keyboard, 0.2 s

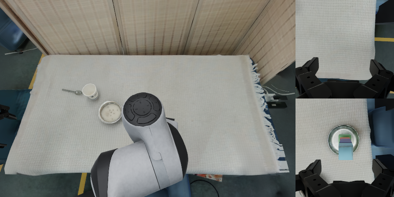R -10 590 97, 0 100 0, -17 0 -99, 85. L -481 540 117, 2 100 2, -5 2 -100, 85. Camera 858, 0 91 40, 100 0 0

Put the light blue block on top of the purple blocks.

esc
